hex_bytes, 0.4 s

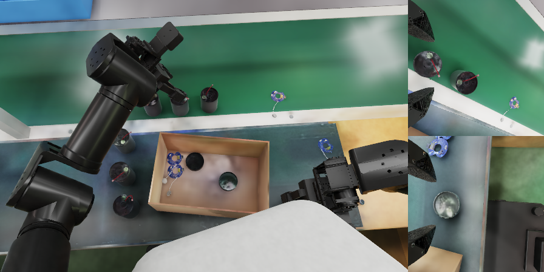R 275 789 124, 0 100 1, -99 1 -11, 71. L -80 720 456, 41 87 27, 55 0 -83, 74. Camera 861, 0 93 38, 100 0 0

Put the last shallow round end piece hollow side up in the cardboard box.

80580A8DB80080080038180080080080080080032A
